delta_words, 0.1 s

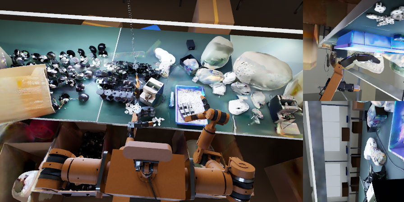R 347 1044 648, -2 -44 90, 83 -50 -23, 114, tips -130 -32 146, -227 -162 107, -204 -194 104, -175 -220 94. L 23 1139 511, 95 -15 -25, 28 76 58, 111, tips -132 43 140, -204 168 110, -179 197 109, -150 222 99. Camera 1269, 2 86 52, 100 -2 0

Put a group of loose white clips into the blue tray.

R right 13 down 1 away 5 cw 3t500499500i500500500m500500500r501500500 L right 4 up 1 tipaway 0 close 1i500500500m500500499r500500500
